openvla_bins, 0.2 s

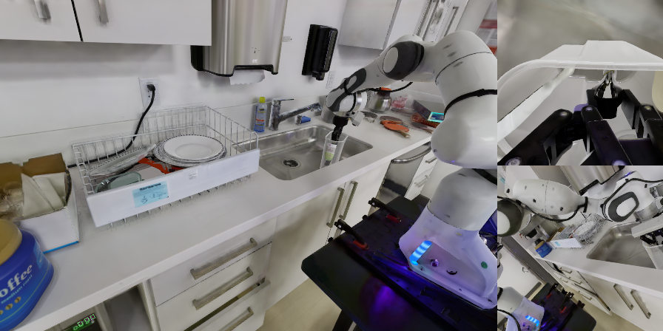R 470 -122 1312, -1 83 55, -53 46 -71, 31. Camera 1252, 7 -87 -50

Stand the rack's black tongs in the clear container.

128 131 129 129 128 129 0
